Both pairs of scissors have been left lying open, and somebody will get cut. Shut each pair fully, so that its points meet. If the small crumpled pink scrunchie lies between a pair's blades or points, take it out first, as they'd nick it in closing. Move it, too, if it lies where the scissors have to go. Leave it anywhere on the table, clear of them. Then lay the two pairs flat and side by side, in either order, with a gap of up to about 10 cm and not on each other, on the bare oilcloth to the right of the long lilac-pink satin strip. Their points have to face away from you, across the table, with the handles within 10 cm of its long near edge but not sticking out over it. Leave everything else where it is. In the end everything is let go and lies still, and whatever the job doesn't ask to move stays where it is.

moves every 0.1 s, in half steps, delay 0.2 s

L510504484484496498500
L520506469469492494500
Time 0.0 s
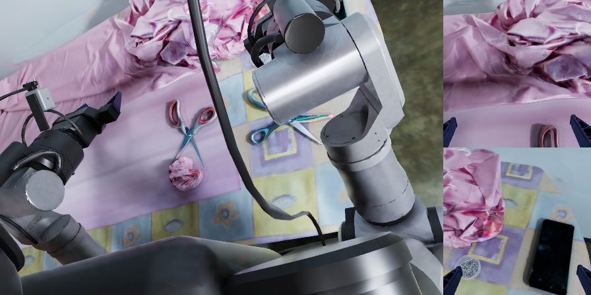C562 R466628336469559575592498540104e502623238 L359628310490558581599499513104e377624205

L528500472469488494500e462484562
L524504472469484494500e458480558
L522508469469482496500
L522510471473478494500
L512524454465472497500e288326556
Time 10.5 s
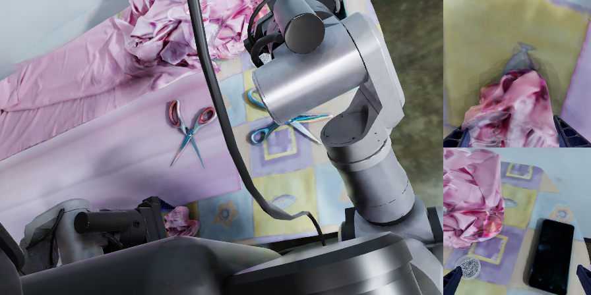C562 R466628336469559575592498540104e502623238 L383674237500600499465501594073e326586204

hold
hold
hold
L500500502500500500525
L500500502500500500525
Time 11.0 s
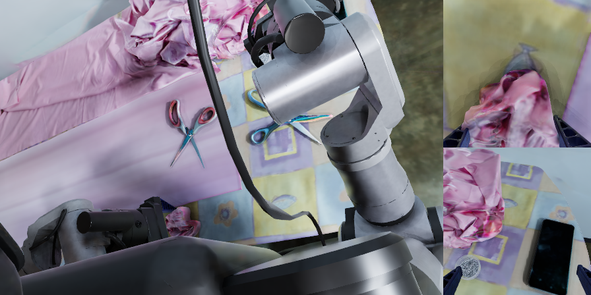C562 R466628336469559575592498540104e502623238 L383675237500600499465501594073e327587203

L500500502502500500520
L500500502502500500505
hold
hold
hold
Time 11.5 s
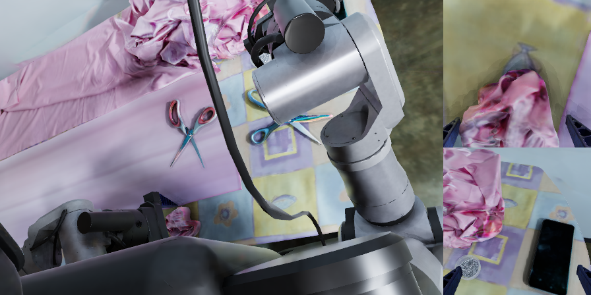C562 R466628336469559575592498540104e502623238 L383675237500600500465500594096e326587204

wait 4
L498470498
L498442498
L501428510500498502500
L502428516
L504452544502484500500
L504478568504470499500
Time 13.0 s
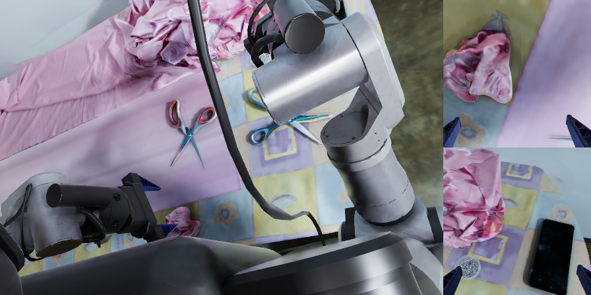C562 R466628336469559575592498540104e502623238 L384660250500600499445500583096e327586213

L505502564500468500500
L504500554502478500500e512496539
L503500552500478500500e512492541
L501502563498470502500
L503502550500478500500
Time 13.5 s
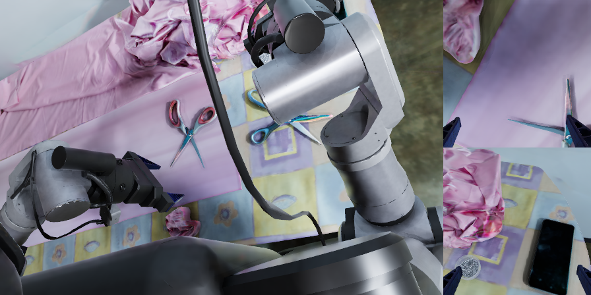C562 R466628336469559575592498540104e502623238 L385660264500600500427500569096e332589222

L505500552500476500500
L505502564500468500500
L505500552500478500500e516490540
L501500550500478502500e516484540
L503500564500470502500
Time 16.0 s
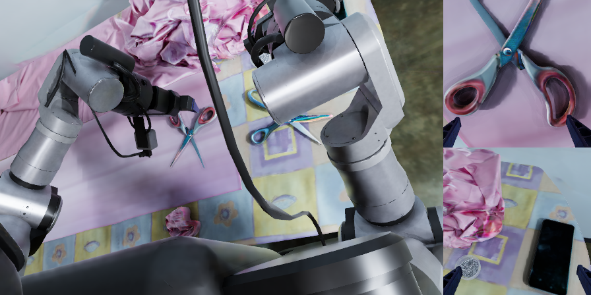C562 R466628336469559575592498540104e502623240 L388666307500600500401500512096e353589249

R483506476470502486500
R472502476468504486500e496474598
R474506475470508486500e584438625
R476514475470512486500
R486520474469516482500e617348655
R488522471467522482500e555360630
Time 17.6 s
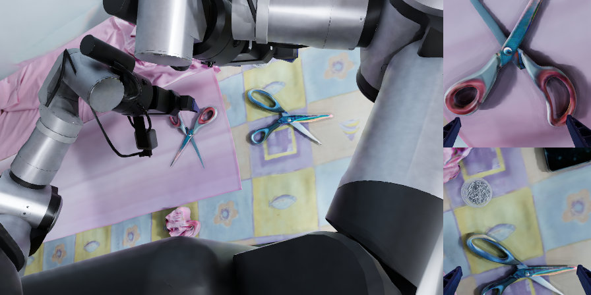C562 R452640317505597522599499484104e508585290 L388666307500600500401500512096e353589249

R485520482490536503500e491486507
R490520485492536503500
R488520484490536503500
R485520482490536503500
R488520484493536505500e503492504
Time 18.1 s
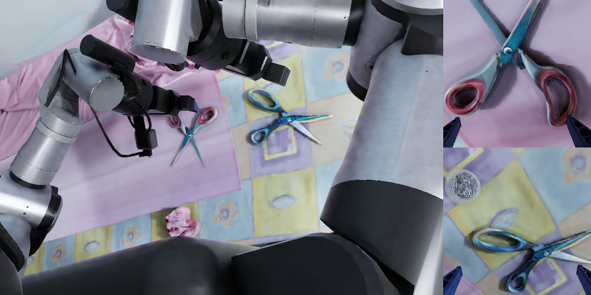C562 R448646312507599510586499449104e506585290 L388666307500600500401500512096e353589249

R490520483495536505500e509486505
R492520489496536503500
R488520486497536505500
R490520483497538505500
R488518486499538504500e508492503
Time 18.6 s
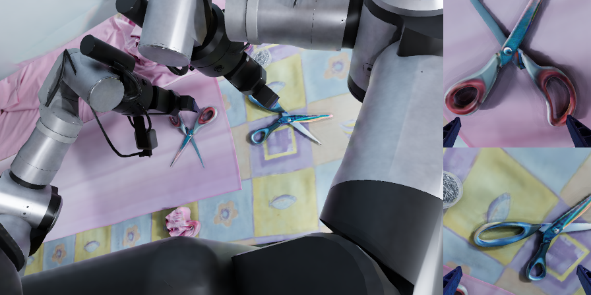C562 R445650308505600503567499425104e505585290 L388666307500600500401500512096e353589249

R486518486499536504500e509486507
R492518489500534500500
R490518487498536502500
R490518483498536502500
R490518485500536502500e506502497
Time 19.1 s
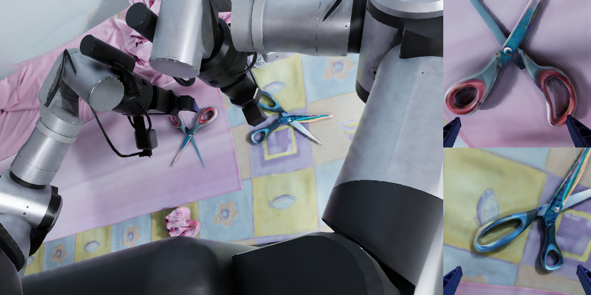C562 R442656305502600500533499406104e506586289 L388666307500600500401500512096e353589249

R488518486501536504500e504500499
R492516487500536502500
R495510493500520500500
R495510491500516500500
R495512493500522500500
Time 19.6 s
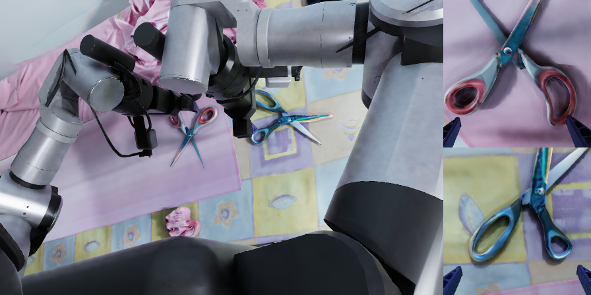C562 R440659302500600500504500400104e507589288 L388666307500600500401500512096e353589249

R494512489498522500500e500498502
R497506492500512500500e501490506
R500506498502510500500
R495508497500516500500
R495510493500520500500
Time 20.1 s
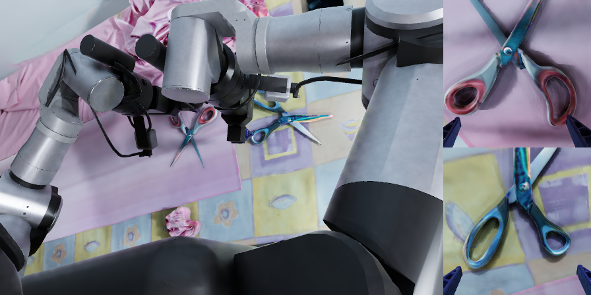C562 R439661301500600500489500401104e506589288 L388666307500600500401500512096e353589249

R495510493500518500500
R499506494500510500500
R499502496e503494504
Re503492506
hold
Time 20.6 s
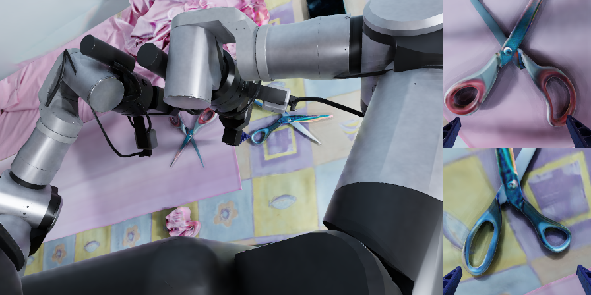C562 R438663300500600500475500403104e506591287 L388666307500600500401500512096e353589249

hold
hold
R500504500500498500476
R500508500500498500476
R502512500500500500486
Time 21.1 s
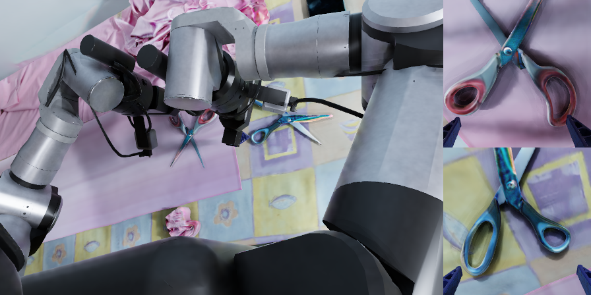C562 R438663300500600500476500403099e506590287 L388666307500600500401500512096e353589249

R502510500
R502512500
R502512500
R502514498
R500510500
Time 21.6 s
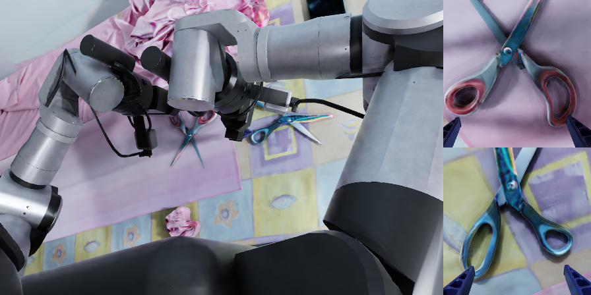C562 R438665300500600500476500403081e506591287 L388666307500600500401500512096e353589249

R500510500500498500500
R502514500
R502516498
R502510498
R500510498
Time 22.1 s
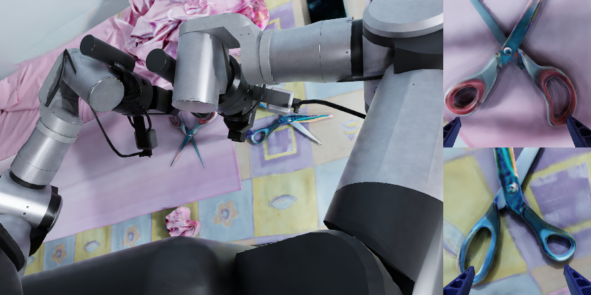C562 R438668300500600500477500403081e506591286 L388666307500600500401500512096e353589249

R500512500
R502516498
R502510500
R502510498
R500512500
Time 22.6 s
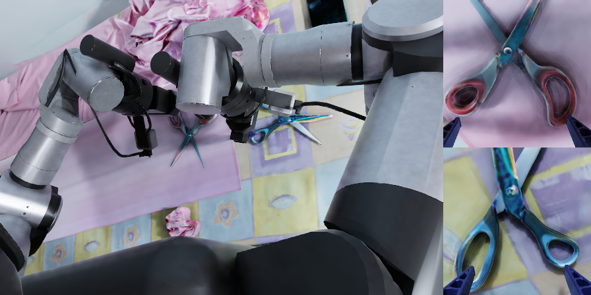C562 R438670300500600500477500403081e506592286 L388666307500600500401500512096e353589249

R502516498500498500500
R502512498
R502510498
R500512500
R500514500
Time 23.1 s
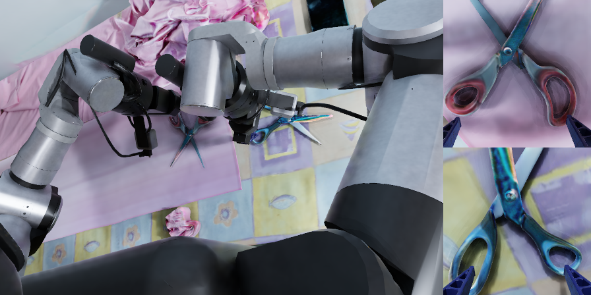C562 R438672300500600501478501403081e506593285 L388666307500600500401500512096e353589249

R500512500
R500512500
R500512498
R502514498
R502510498
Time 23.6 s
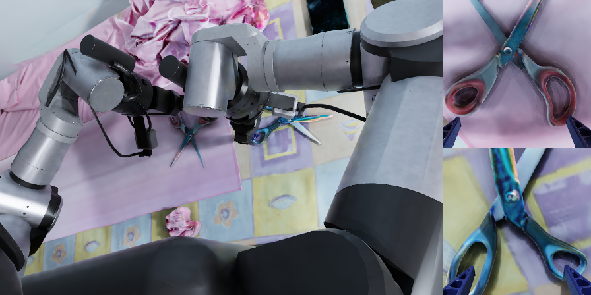C562 R438675300500600501478501403081e506594285 L388666307500600500401500512096e353589249

R502506498
hold
hold
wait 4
R496500501500500500460
R492500501500500500460
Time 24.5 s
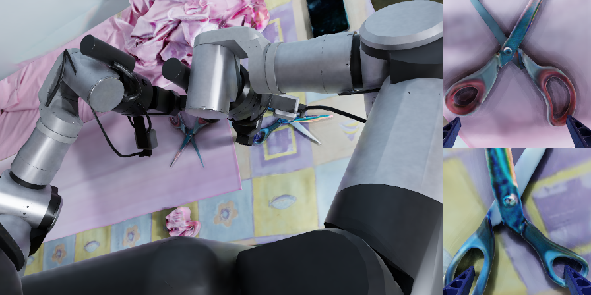C562 R438676299500600501478500403081e506595284 L388666307500600500401500512096e353589249

R490500503500500500460
R491498505500500500460
R492498503500500500463
R494498501500500500479
R496498501500500500481
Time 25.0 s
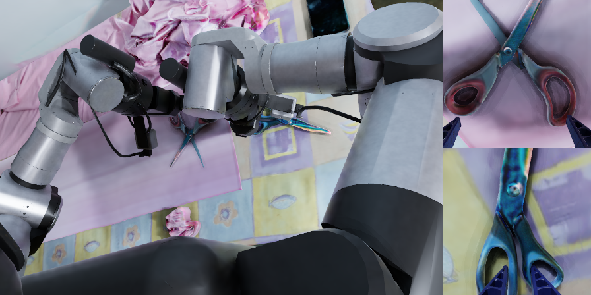C562 R437676300500600500477500403020e504595285 L388666307500600500401500512096e353589249

R498498502500500500481
R500498502500500500481
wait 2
R500470500500498500490
R502444498500496500490
R503442492502480502490
R509458481502466502490
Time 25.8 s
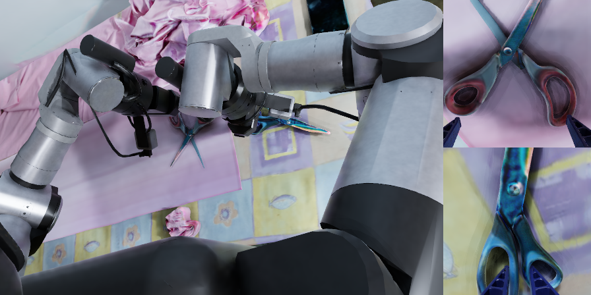C562 R437671299500600500479500402020e505593286 L388666307500600500401500512096e353589249

R515474476500462500490
R517482475500462500490
R515488476500462500490
R514492474500460500490
R514494474500460500490
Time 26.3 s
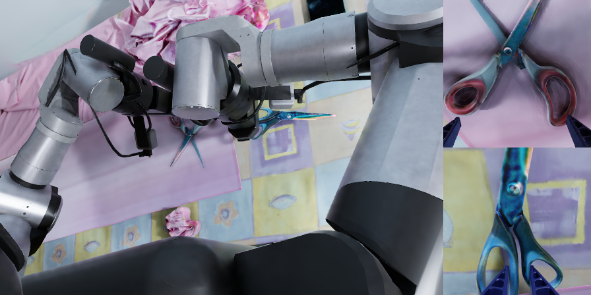C562 R440665294500600500512500401020e509589288 L388666307500600500401500512096e353589249

R514496474500462500490
R514498474500462500490
R516498473500462500490
R516498473500462500490
R514500474500462502490e513502494
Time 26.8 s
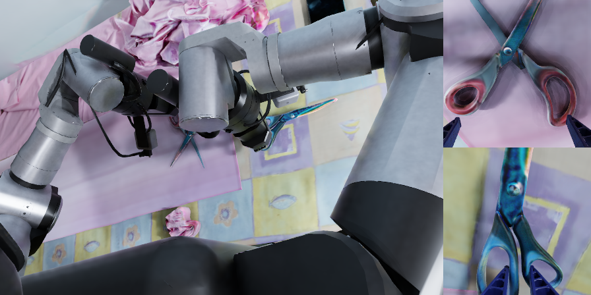C562 R443664287500600500543500410020e512587288 L388666307500600500401500512096e353589249

R514500474500462502490e511504494
R516500473500462500490
R517500475500462500490
R516500473500462500490
R514498474500462500490
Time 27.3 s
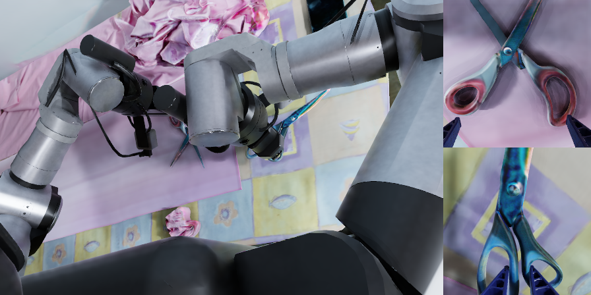C562 R448664280499600500574500433020e515586287 L388666307500600500401500512096e353589249

R514498474500462500490
R516500473500462500490
R516500473500462500490
R514500474500462500490
R515502476500462500490e503506495
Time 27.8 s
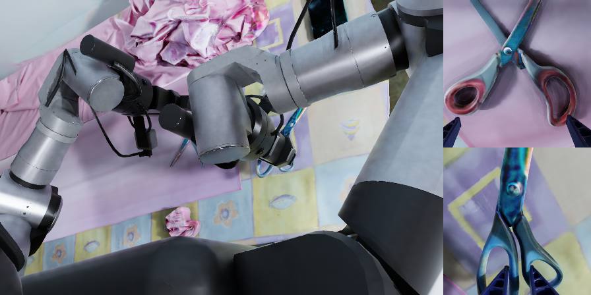C562 R452664273500600499593500463020e516585287 L388666307500600500401500512096e353589249

R515504476500460500490e505508493
R514506472500462500490
R514508472500462500490
R516512471500462500490
R514514474500462500490
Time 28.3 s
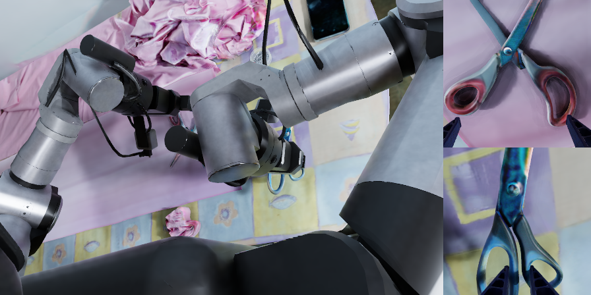C562 R455665268500600500600500494020e517585287 L388666307500600500401500512096e353589249

R516516471500460500490
R513522476500466500490
R509524481500474500490
R506522485500482500490
R505514489498490500490e503514492
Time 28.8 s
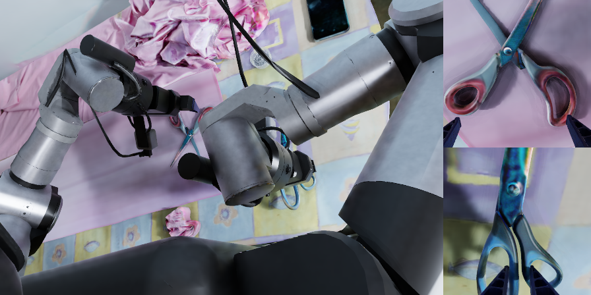C562 R459669262500600500596500527020e517586287 L388666307500600500401500512096e353589249

R501512496e505514491
R500514500
R500514500
R500512498
R500512498
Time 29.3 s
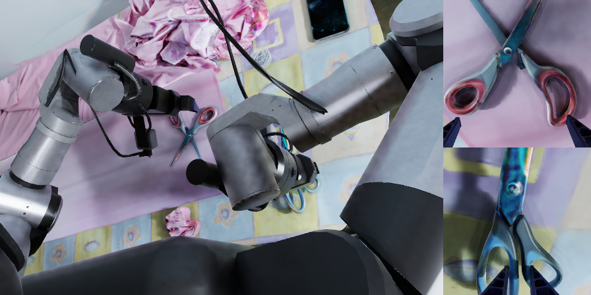C562 R459673261500600499594500533020e517588285 L388666307500600500401500512096e353589249

R500514498
R500512498
R500506498
hold
hold
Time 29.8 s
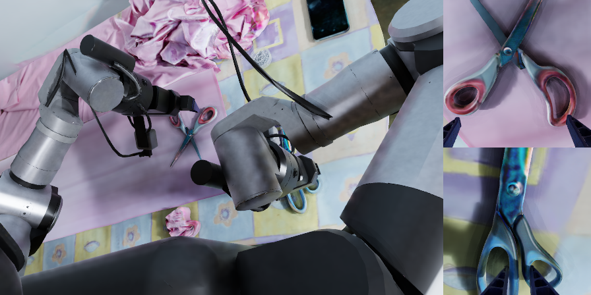C562 R459676260500600499594500533020e517590284 L388666307500600500401500512096e353589249

hold
R500502498500500500514
R500502500500500500506
hold
hold
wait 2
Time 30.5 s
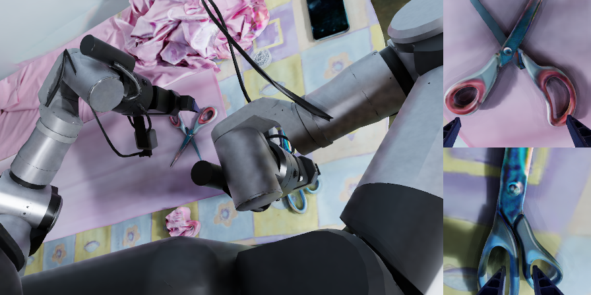C562 R459676260500600499594500533026e517589285 L388666307500600500401500512096e353589249

hold
R500480500
R500460500
R496448503
R496448503
R496468503
R499488504
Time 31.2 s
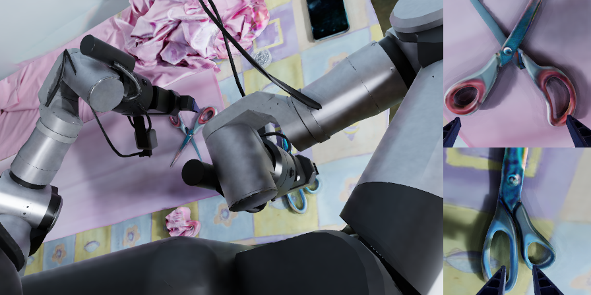C562 R460668260501600499594500533026e517587286 L388666307500600500401500512096e353589249

hold
hold
hold
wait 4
R517488522500500500540
R536478543500500500540
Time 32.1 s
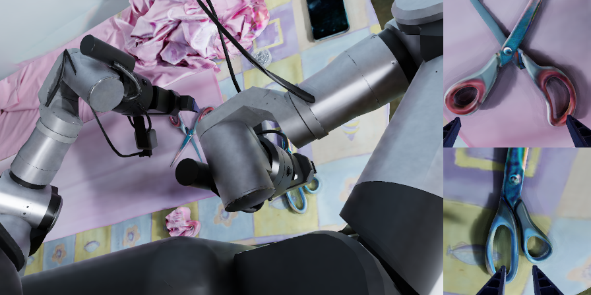C562 R459666260500600499594500533026e518585287 L388666307500600500401500512096e353589249

R530480542502500500540
R530480540502500500540
R537476545500500502534
R532478542502502502519
R532478540502502500506
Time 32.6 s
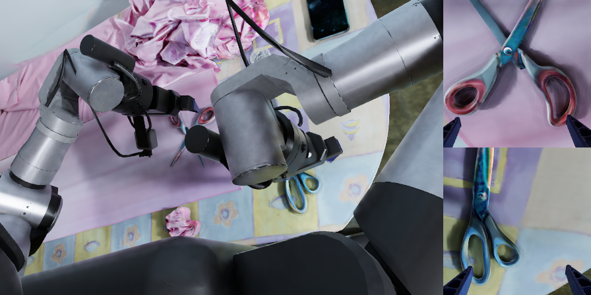C562 R469661271500600499594500534097e527576286 L388666307500600500401500512096e353589249

R537476545
R532480544
R532482544e532476481
R534480544e531476479
R534482542
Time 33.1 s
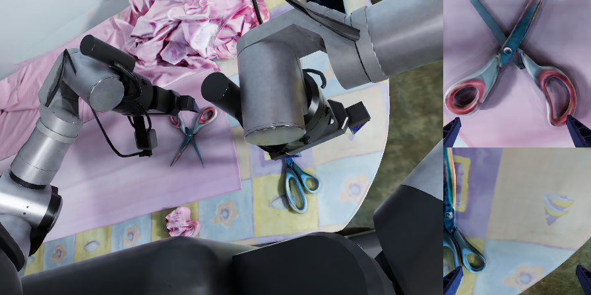C562 R477655281500600500594500534102e536566283 L388666307500600500401500512096e353589249

R517490524
R515492518
R515492520
R517492524
R513492518
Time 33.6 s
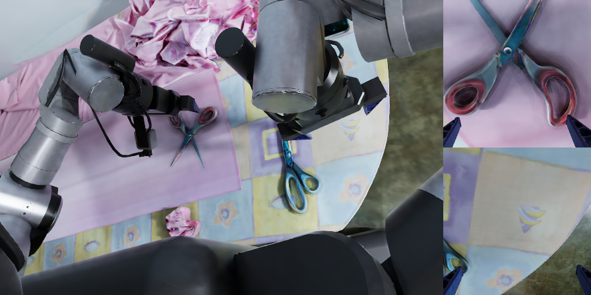C562 R483652287501600500594499533102e541561280 L388666307500600500401500512096e353589249

R510494515
R508496513
R508496511
R508496511
R506496511
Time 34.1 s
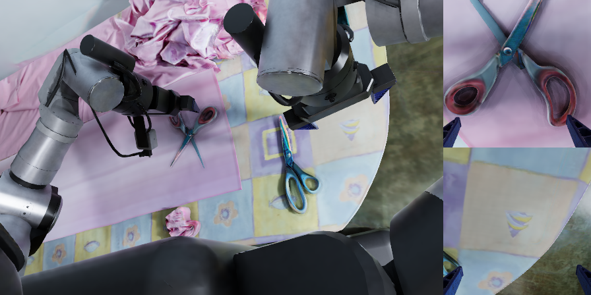C562 R486650290501600500594499533102e542559279 L388666307500600500401500512096e353589249

R506496511
R505498507
R503500504
hold
hold
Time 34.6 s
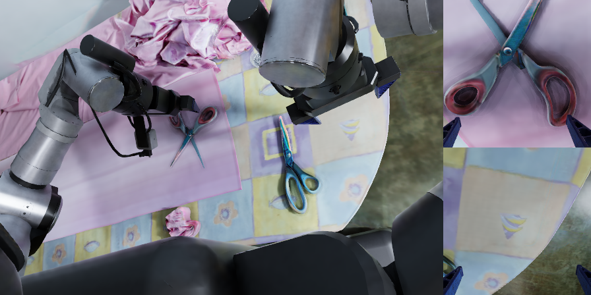C562 R487649292501600500594499533102e543558278 L388666307500600500401500512096e353589249

L500506500500498502500
L500510500
L502512498
L500512498
L499514496
L499514496
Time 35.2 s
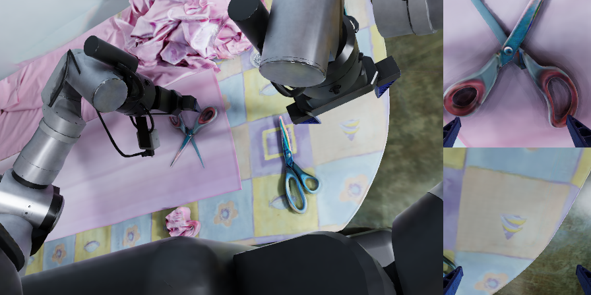C562 R487649292501600500594499533102e543558278 L389668307499600500401499511096e354590250

L499514496498498500500
L499516496
L499514496
L499514496
L500514498500498500500
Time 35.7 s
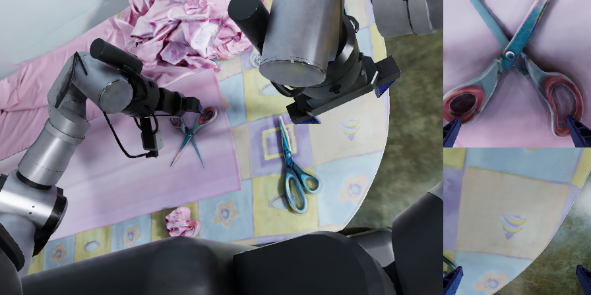C562 R487649292501600500594499533102e543558278 L389671307499600500401499510096e355591249

L499514496
L499514496
L500516498
L498514498
L497514496
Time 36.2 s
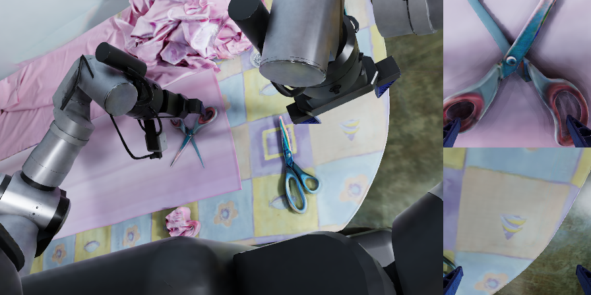C562 R487649292501600500594499533102e543558278 L389674307499600500400499510096e355592249

L497514496
L499514496
L498508498
L498504498
hold
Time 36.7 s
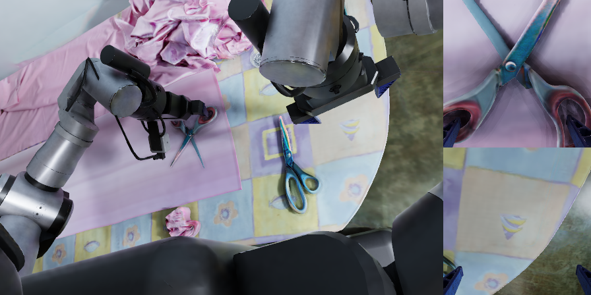C562 R487649292501600500594499533102e543558278 L389676306499600500400499510096e356593249

hold
hold
L501502504500500500460
L499502510500500500460
L502500512500500500460
L502498512500500500460
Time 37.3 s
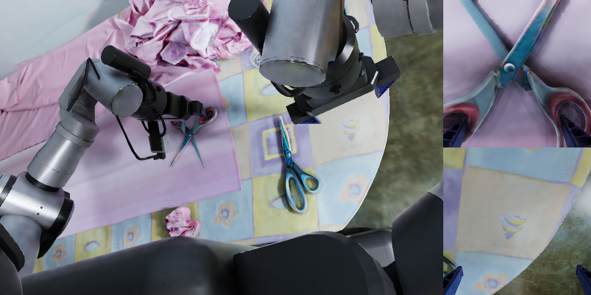C562 R487649292501600500594499533102e543558278 L389677307499600500400499510065e357593249

L502498512500500500460
L502498512500500500462
L503498510500500500478
L503498508500500500481
L503498504502500500481
